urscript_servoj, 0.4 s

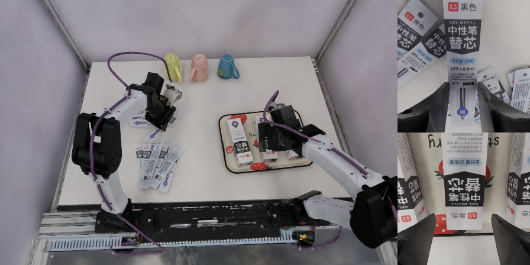R joints 19 69 41 -34 9 15, 244 -233 86, 48 2 -88, 5 -100 1, 72. L joints -17 109 78 -44 7 20, 356 187 62, 19 -21 -96, -62 -79 5, 34. Camera -115 39 907, 46 0 -89, -3 -100 -1
servoj([0.3336, 1.2121, 0.7214, -0.5978, 0.1512, 0.2655]) # right
rq_move(32) # right
servoj([-0.2890, 1.8964, 1.3539, -0.7737, 0.1307, 0.3530]) # left
rq_move(150) # left

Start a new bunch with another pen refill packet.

servoj([-0.4874, 1.7140, 1.1583, -0.6761, 0.0167, 0.0455]) # left
rq_move(167) # left
